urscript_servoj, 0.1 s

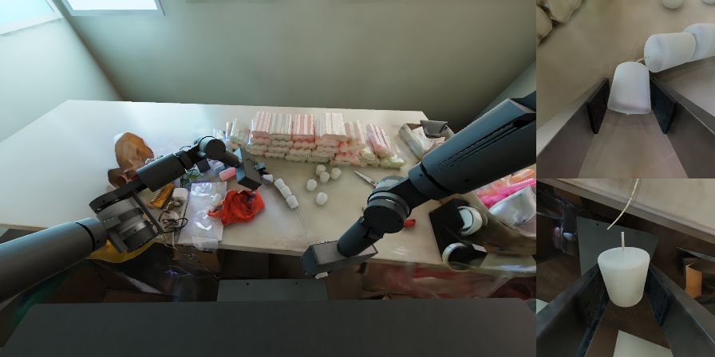R joints 25 98 112 110 -32 11 36, 247 -140 45, -10 16 -98, 20 -96 -18, 36. L joints -137 -98 145 -52 -57 56 38, 605 15 21, 14 -63 -77, -97 -23 1, 39. Torso joints 496. Base. Head 0 52. Camera 150 1 613, 61 1 -79, -1 -100 -2
servoj([0.4373, 1.7095, 1.9466, 1.9118, -0.5526, 0.1859, 0.6342]) # right
rq_move(148) # right
servoj([-2.3950, -1.7111, 2.5286, -0.9112, -0.9879, 0.9721, 0.6608]) # left
rq_move(139) # left
set_torso([0.496])
set_base([0.000, 0.000, 0.0000])
set_head([0.0000, 0.9065])

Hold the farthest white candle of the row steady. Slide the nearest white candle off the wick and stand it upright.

servoj([0.4420, 1.6938, 1.9697, 1.9136, -0.6295, 0.2111, 0.7193]) # right
rq_move(161) # right
servoj([-2.3955, -1.7092, 2.5282, -0.9114, -0.9876, 0.9728, 0.6593]) # left
rq_move(151) # left
set_base([0.000, 0.000, -0.0002])
